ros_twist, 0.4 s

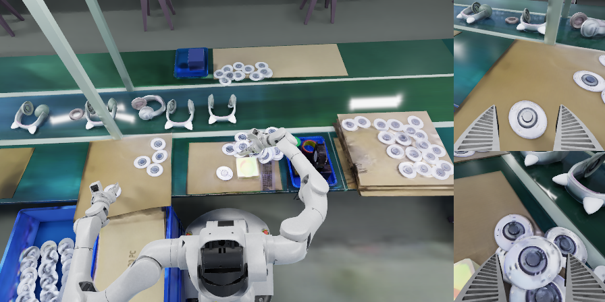R 696 -116 43, 36 53 -76, 88 -47 9, 105. L 420 610 104, 68 29 -68, 38 -92 -1, 100. Camera -194 -31 1414, 53 1 -85, -2 -100 -3

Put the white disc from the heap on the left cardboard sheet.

right_twist: {linear: {x: 0.000, y: -0.001, z: -0.009}, angular: {x: 0.00, y: 0.00, z: 0.00}}
right_gripper: {position: 0.105}
left_twist: {linear: {x: -0.010, y: -0.005, z: 0.022}, angular: {x: 0.00, y: 0.00, z: 0.00}}
left_gripper: {position: 0.100}
